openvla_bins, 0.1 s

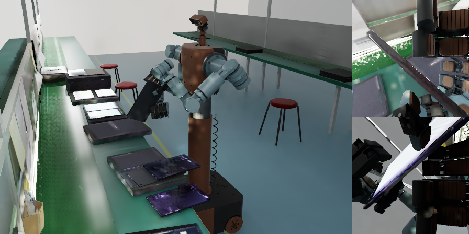R -148 -64 2055, -26 -54 -80, -45 -67 60, 6, tips -72 -81 100, -70 -102 106, -42 -97 93, -14 -82 62, 5 -92 52. L -147 -148 2014, -57 79 -25, -52 -11 85, 57, tips -75 73 109, -83 140 115, -60 153 113, -12 83 62, 8 92 52. Base. Camera 858, 0 -94 -34

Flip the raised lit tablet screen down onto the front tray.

128 128 128 128 128 128 0 128 128 128 128 128 128 128 128 128 128 128 128 128 128 128 128 128 128 128 128 128 29 128 128 128 128 128 128 130 121 124 128 128 128 128 128 128 128 128 128
